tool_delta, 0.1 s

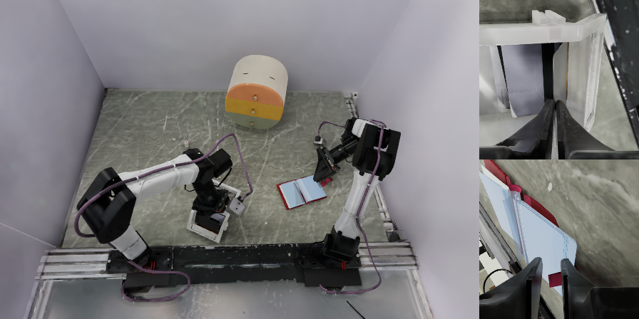R 333 917 476, -75 61 -27, 57 80 19, 18. L -62 859 300, 29 89 -35, -37 -24 -90, 2. Camera 938, 4 86 51, 100 -4 0

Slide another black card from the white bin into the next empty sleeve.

R500500500500500500501 L505501491500501500498
